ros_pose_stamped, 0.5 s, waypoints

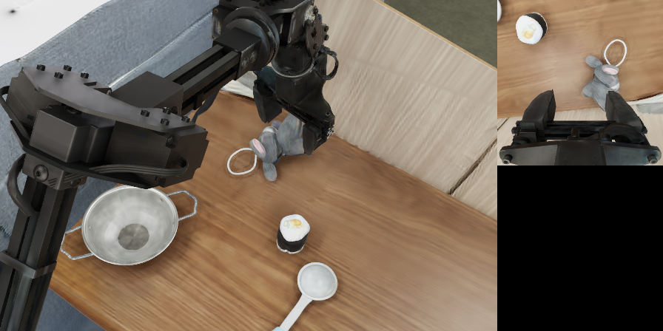R 450 56 91, 9 -3 -100, 14 99 -2, 56. Camera 46 -188 641, 48 36 -80, 60 -80 0
pose: {position: {x: 0.4496, y: 0.0556, z: 0.0906}, orientation: {x: 0.071, y: 0.996, z: -0.012, w: 0.044}}
gripper: {position: 0.0560}

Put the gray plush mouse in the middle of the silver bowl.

pose: {position: {x: 0.4808, y: 0.0844, z: 0.0644}, orientation: {x: 0.044, y: 0.999, z: -0.005, w: -0.002}}
